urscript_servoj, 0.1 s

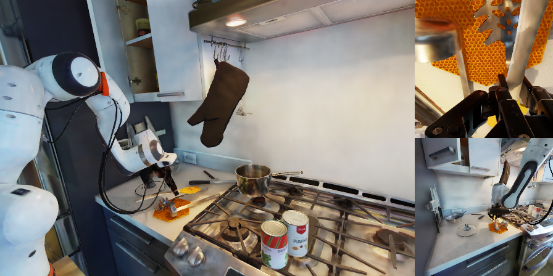R joints 25 24 -10 -127 -31 162 70, 583 152 70, 29 -15 -95, 43 90 -1, 19. Camera -4 -560 562, 75 61 -25, 61 -78 -8
servoj([0.4427, 0.4104, -0.1716, -2.2141, -0.5420, 2.8354, 1.2267])
rq_move(199)

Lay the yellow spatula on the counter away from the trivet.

servoj([0.6151, 0.3503, -0.2606, -2.2935, -0.6512, 2.8153, 1.5035])
rq_move(255)
